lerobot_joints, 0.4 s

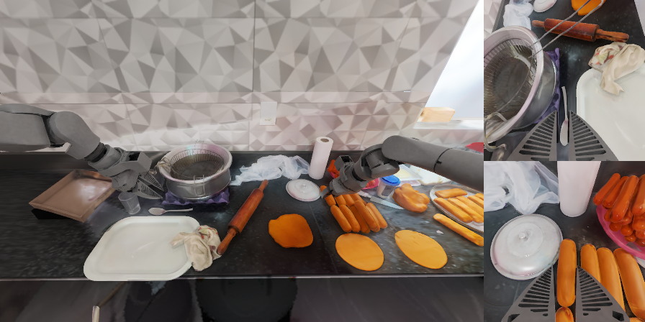R joints 14 -60 -75 -78 96 -49 -19, 681 -359 25, 49 4 -87, 9 -100 0, 38. L joints -81 71 153 -97 -32 1 -42, 576 320 144, 33 -34 -88, -94 -1 -34, 19. Base. Camera 51 26 620, 84 -1 -55, -1 -100 0
{"right_j1.pos": 14.4, "right_j2.pos": -59.7, "right_j3.pos": -75.0, "right_j4.pos": -78.0, "right_j5.pos": 95.6, "right_j6.pos": -49.0, "right_j7.pos": -18.9, "right_grip.pos": 32, "left_j1.pos": -81.4, "left_j2.pos": 71.0, "left_j3.pos": 153.2, "left_j4.pos": -97.0, "left_j5.pos": -31.7, "left_j6.pos": 1.3, "left_j7.pos": -42.4, "left_grip.pos": 15, "forward.pos": 0.0, "left.pos": 0.0, "turn_left.pos": 0.0}

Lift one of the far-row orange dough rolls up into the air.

{"right_j1.pos": 14.4, "right_j2.pos": -59.1, "right_j3.pos": -75.1, "right_j4.pos": -77.0, "right_j5.pos": 95.8, "right_j6.pos": -49.3, "right_j7.pos": -19.0, "right_grip.pos": 22, "left_j1.pos": -80.1, "left_j2.pos": 64.4, "left_j3.pos": 143.9, "left_j4.pos": -83.0, "left_j5.pos": -45.2, "left_j6.pos": -5.8, "left_j7.pos": -61.3, "left_grip.pos": 34, "forward.pos": -0.1, "left.pos": 0.0, "turn_left.pos": 0.0}
